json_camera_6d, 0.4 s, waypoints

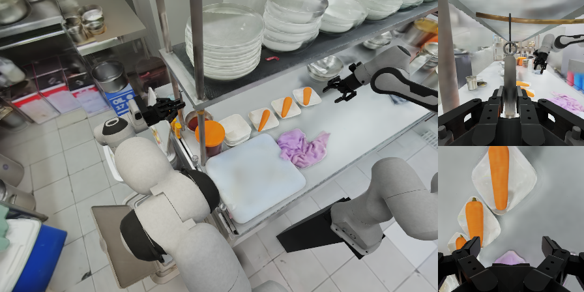R 591 -265 1077, -46 36 81, 81 54 22, 85. L -163 -176 841, 85 -44 28, 52 74 -42, 16. Camera 946, 2 -51 -86
{"right": {"position": [0.591, -0.265, 1.077], "rotation": [0.363, -0.760, 0.540, 0.810, 0.543, 0.221], "gripper": 0.085}, "left": {"position": [-0.163, -0.176, 0.841], "rotation": [0.024, -0.509, -0.860, 0.522, 0.741, -0.424], "gripper": 0.016}}

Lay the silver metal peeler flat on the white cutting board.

{"right": {"position": [0.590, -0.266, 1.077], "rotation": [0.357, -0.761, 0.542, 0.811, 0.540, 0.224], "gripper": 0.085}, "left": {"position": [-0.213, -0.149, 0.789], "rotation": [0.017, -0.509, -0.860, 0.518, 0.740, -0.428], "gripper": 0.000}}
